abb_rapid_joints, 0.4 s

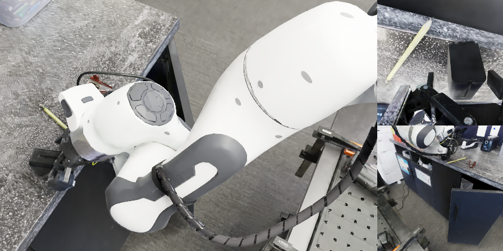R joints 9 59 8 -88 6 187 -18, 801 214 41, 58 23 -78, -36 93 0, 72. Camera 405 378 798, 24 -42 -88, -87 -49 0
MoveAbsJ [8.6,59.3,8.3,-87.7,6.3,186.7,-18.5], vmax, fine, tool0;
g_MoveTo 71.9;

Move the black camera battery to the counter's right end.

MoveAbsJ [9.4,59.5,7.6,-87.0,6.5,185.7,-18.3], vmax, fine, tool0;
g_MoveTo 12.1;
